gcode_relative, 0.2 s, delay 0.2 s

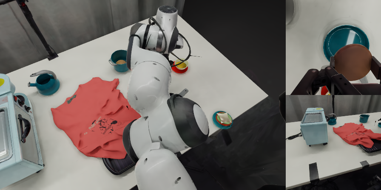R 614 -469 111, -1 0 -100, 100 4 -1, 62. Camera 209 11 871, 38 -34 -86, -66 -75 0

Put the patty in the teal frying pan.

G91 G1 X-0.7 Y-0.8 Z-28.6 A0.1 B0.1 C0.0 S52.3
